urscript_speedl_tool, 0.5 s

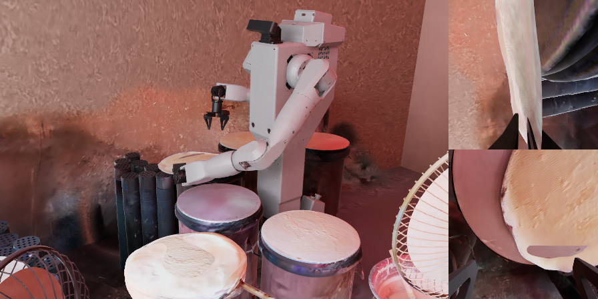R -49 728 2352, -6 96 -27, -83 -19 -52, 89. L -239 872 2050, -24 28 93, 7 96 -27, 8. Camera 888, 0 34 94, 100 0 0

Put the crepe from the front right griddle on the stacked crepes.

speedl(in_tool([0.000, 0.000, 0.000, 0.00, 0.00, 0.00]), a=5) # right
rq_move(2) # right
speedl(in_tool([-0.002, -0.023, -0.005, 0.06, 0.00, 0.00]), a=5) # left
rq_move(255) # left
